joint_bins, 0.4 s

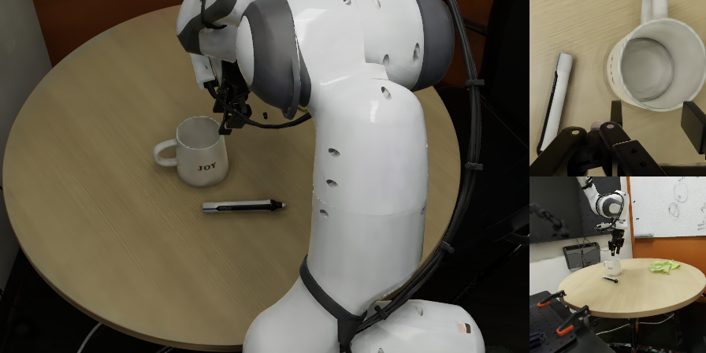R joints -1 27 11 -115 20 141 71, 597 155 152, -1 30 -95, 98 19 5, 50. Camera -371 120 1168, 63 -3 -77, -5 -100 0

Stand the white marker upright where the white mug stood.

96 120 138 103 175 123 82 167
